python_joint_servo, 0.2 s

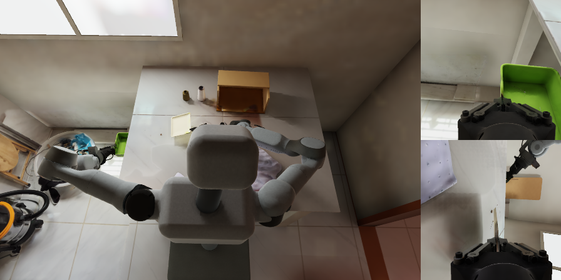R joints 5 47 -68 90 -34 21 6, 497 109 75, 20 92 -33, -2 34 94, 6. L joints 132 21 -31 -76 -121 -22 19, 466 577 -73, 74 -9 -66, 0 -99 14, 2. Camera -189 -18 1244, 47 1 -88, 2 -100 0
right.servo_j([0.093, 0.814, -1.189, 1.576, -0.593, 0.372, 0.110])
right.gripper.move(0.006)
left.servo_j([2.309, 0.372, -0.536, -1.323, -2.104, -0.381, 0.329])
left.gripper.move(0.002)

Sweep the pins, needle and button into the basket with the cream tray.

right.servo_j([0.089, 0.821, -1.195, 1.568, -0.599, 0.365, 0.121])
right.gripper.move(0.000)
left.servo_j([2.317, 0.377, -0.544, -1.318, -2.109, -0.379, 0.330])
left.gripper.move(0.000)
